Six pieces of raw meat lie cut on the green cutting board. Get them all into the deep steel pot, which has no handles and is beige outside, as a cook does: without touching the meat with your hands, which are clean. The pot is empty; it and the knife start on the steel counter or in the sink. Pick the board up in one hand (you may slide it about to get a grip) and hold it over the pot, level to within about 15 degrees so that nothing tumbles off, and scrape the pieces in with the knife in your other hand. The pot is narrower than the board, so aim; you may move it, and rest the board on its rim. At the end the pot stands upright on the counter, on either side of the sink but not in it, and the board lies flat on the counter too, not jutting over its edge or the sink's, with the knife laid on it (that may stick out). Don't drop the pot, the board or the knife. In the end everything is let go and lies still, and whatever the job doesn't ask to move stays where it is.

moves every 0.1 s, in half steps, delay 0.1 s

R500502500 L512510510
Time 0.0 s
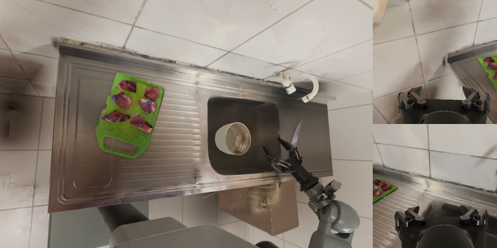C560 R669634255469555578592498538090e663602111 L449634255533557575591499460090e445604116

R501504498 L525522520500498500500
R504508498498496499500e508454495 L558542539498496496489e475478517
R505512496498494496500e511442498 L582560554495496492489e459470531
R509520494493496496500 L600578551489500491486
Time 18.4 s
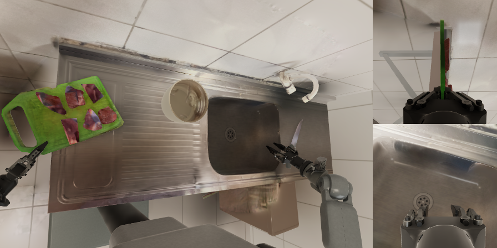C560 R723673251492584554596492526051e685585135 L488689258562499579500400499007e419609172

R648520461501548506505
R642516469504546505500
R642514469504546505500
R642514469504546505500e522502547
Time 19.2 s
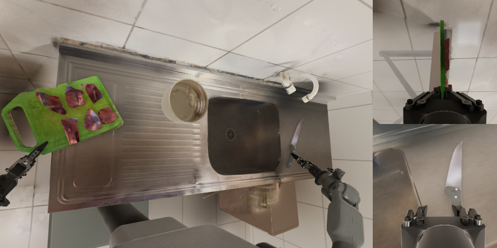C560 R779679238521582554592501462056e691588148 L488689258562499579500400499007e419609172

R535504496502510501500e510490530
R513502499e505486518
R504506490
R502502494
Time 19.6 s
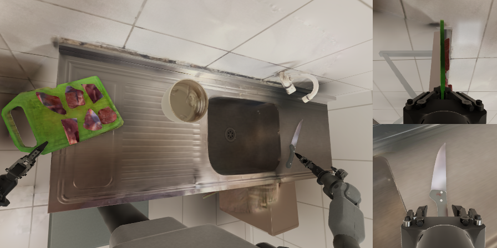C560 R785680238525581553589502455056e693588154 L488689258562499579500400499007e419609172

hold
hold
R503508502
R504518505
R508536510
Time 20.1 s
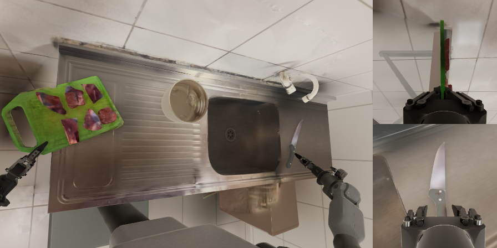C560 R786681238525581553589502455056e694588156 L488689258562499579500400499007e419609172

R515548514
R513546513
R511538512496498500500e510494559
R506522509497498501460e507492542
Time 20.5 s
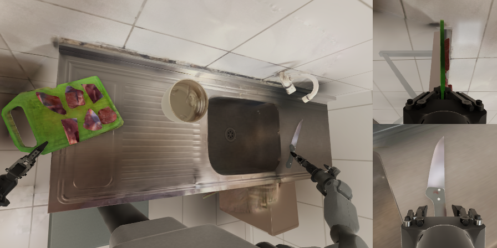C560 R788689240525581554589503455056e695589163 L488689258562499579500400499007e419609172

R503514499496498500460
R502506497498500499460
R500504496498500499471
R499504497498500499471
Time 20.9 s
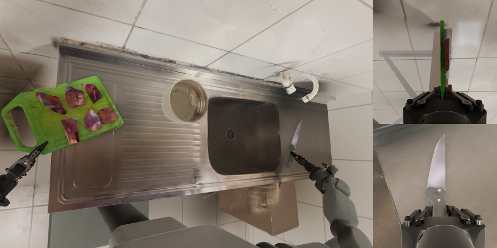C560 R789691241525581553589502455030e696588167 L488689258562499579500400499007e419609172

R499502497500500500471
R498502496
R498504496
R499504497
R499502497
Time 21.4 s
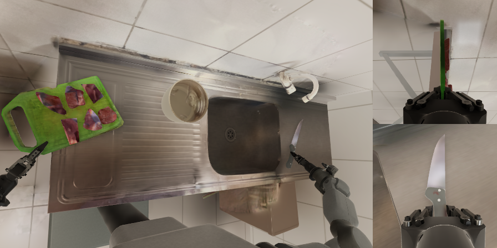C560 R789691241525581553589502455030e696588167 L488689258562499579500400499007e419609172

R499502497
R499502497
R499502497
R499502497
hold
R497494498499500502490
R495486497500500504490
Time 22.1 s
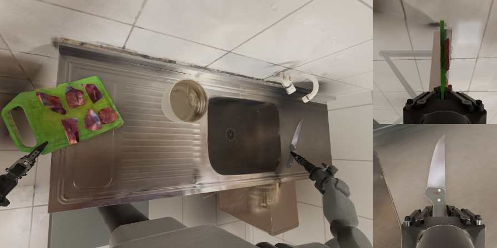C560 R789691241524582552590502455030e696588165 L488689258562499579500400499007e419609172

R471470501506498509490
R450454504510496511490
R411452506512494515490
R385456503512492515490
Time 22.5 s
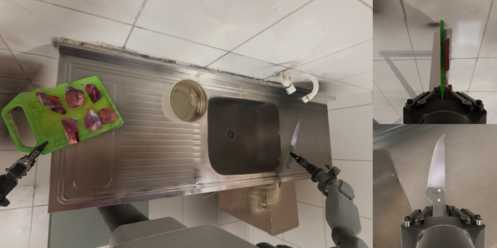C560 R777685241516582555590511458030e693587156 L488689258562499579500400499007e419609172

R370458501513492517490
R369458498512492519490e467464420
R369458498510490518490e470452436
R369464493505488518490
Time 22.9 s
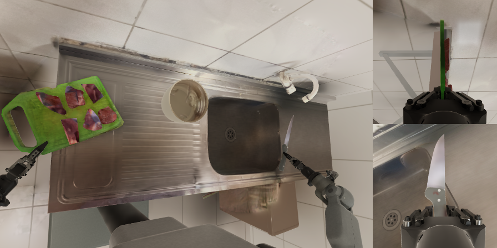C560 R749678241500579561590526466030e687583139 L488689258562499579500400499007e419609172

R368464495506490520490
R367460501509490520490
R367458501508490521490e472448466
R367458501507490523490e476436478
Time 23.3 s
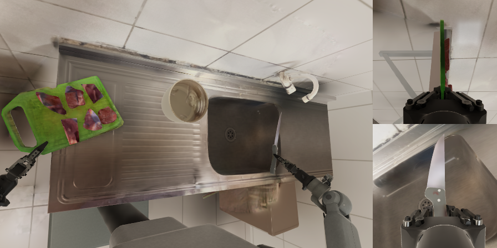C560 R721671241483575564587542474030e681577130 L488689258562499579500400499007e419609173

R368466495503488521490 L503486502
R367464497504488524490 L505470503500504500494
R367460501506490528490e482456491 L520438510500510500494
R369460505507490526490e486448500 L532416518503512499494
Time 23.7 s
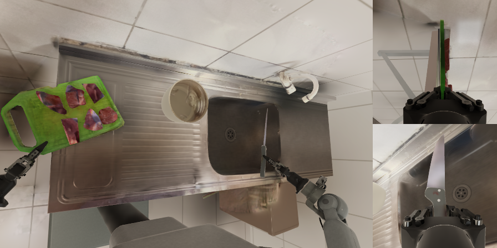C560 R696666240467570563581555481030e677570126 L488686258563500578501400500007e418605174

R367466497503488525490 L550404529504512498494
R365464500503486528490 L564408533501512498494
R367460504505486529490e499464513 L576418541501514498494
R367462504504488531490e504458524 L584428546502514497494
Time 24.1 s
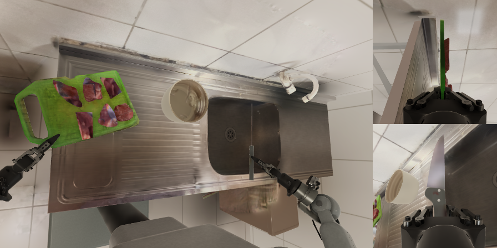C560 R665657240446558561567573490030e676563126 L500668265570501571501400500007e416594178

R363468499501486532490 L589442549502514497494
R362466501503486533490 L593450551504514498494
R361464502503486533490e518484535 L595466555504514498494
R361462502505486534490e526482549 L596476558504514498494e527614487
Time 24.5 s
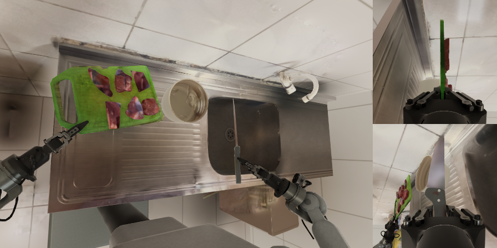C560 R641651240431545557552585496030e677559130 L516661274577501564501400501007e417600178

R359466499502484534490 L585490553504510498494e537622490
R360466497503484537490 L570500551502506497494
R359464499504484538490 L550512536
R358464500503484537490e548534578 L532512525504502498494
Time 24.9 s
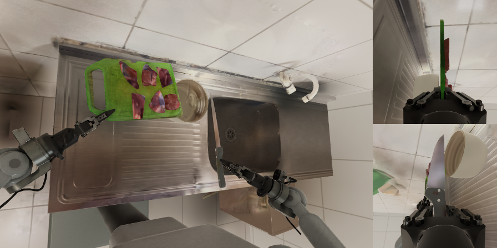C560 R611644239416522549527596502030e684561141 L534661284581500558500400500007e423621177

R359470499503486528490e543534579 L515512514
R358482489502488520490 L507506507
R363488485500492512490 L504500505
R366492484500494507490 L503498502
